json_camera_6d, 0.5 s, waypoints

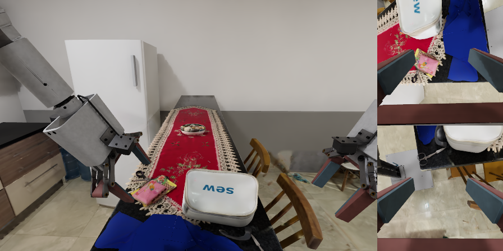R 257 139 333, -35 86 37, 19 -32 93, 78. L -102 115 374, 37 73 58, -22 67 -71, 78. Base. Head 0 19. Camera 367, 0 -95 -32
{"right": {"position": [0.257, 0.139, 0.333], "rotation": [-0.917, -0.395, 0.057, 0.194, -0.317, 0.929], "gripper": 0.078}, "left": {"position": [-0.102, 0.115, 0.374], "rotation": [0.903, -0.137, -0.406, -0.215, 0.674, -0.706], "gripper": 0.078}, "base": [0.000, 0.000, 0.000], "head": [0.000, 0.331]}

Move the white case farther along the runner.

{"right": {"position": [0.257, 0.139, 0.333], "rotation": [-0.917, -0.395, 0.056, 0.195, -0.319, 0.927], "gripper": 0.078}, "left": {"position": [-0.102, 0.115, 0.373], "rotation": [0.904, -0.137, -0.404, -0.214, 0.673, -0.708], "gripper": 0.078}, "base": [0.025, -0.002, 0.000], "head": [0.000, 0.331]}
